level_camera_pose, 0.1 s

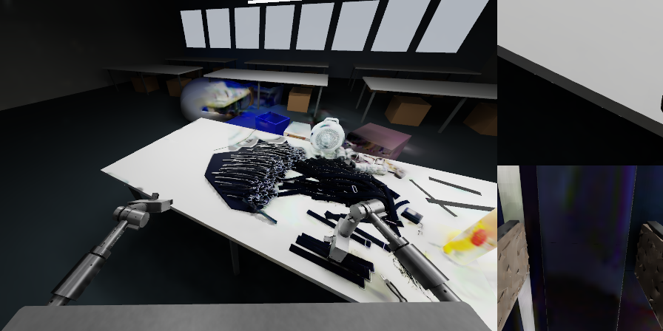R 373 780 364, -1 100 -1, 51 1 86, 48. L -451 693 588, 0 67 75, 100 0 0, 78. Base. Camera 801, 0 61 79, 100 0 0
R593695341499600499551501586048 L387673397500567575600500500078 B500500500

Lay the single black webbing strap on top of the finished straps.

R593695341499600499551501586046
